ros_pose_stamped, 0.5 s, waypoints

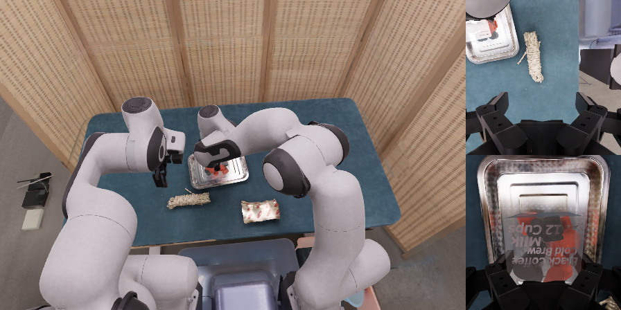R 516 100 65, 0 -1 -100, -98 -18 0, 75. L 329 244 301, -1 -1 -100, -100 1 1, 85. Camera -139 25 1130, 54 0 -84, -2 -100 -1
right_pose: {position: {x: 0.5156, y: 0.0996, z: 0.0649}, orientation: {x: 0.767, y: -0.642, z: 0.002, w: 0.002}}
right_gripper: {position: 0.0748}
left_pose: {position: {x: 0.3287, y: 0.2444, z: 0.3015}, orientation: {x: 0.702, y: -0.712, z: -0.001, w: 0.006}}
left_gripper: {position: 0.0849}

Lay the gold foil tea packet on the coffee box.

right_pose: {position: {x: 0.5151, y: 0.0998, z: 0.0674}, orientation: {x: 0.767, y: -0.642, z: 0.000, w: -0.002}}
right_gripper: {position: 0.0850}
